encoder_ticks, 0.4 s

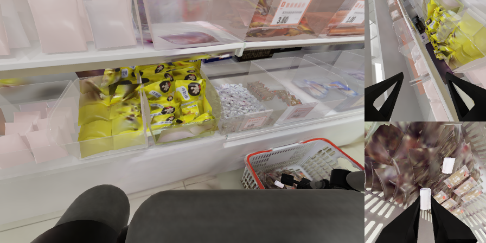R joints -40 67 -95 -71 30 7 -17, 246 -465 123, 1 -1 -100, 83 -56 1, 20. L joints 48 38 110 -119 57 -74 -83, 188 353 692, 86 -50 -10, 15 44 -89, 89. Torso joints 91. Base. Camera 65 59 813, 70 0 -72, 0 -100 0
1592,2812,969,1245,2392,2131,1854,20,2592,2483,3296,692,2699,1206,1109,89,91,0,0,2048

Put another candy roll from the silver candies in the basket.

1600,2805,974,1258,2392,2127,1852,35,2592,2483,3296,692,2699,1206,1109,89,91,0,0,2048
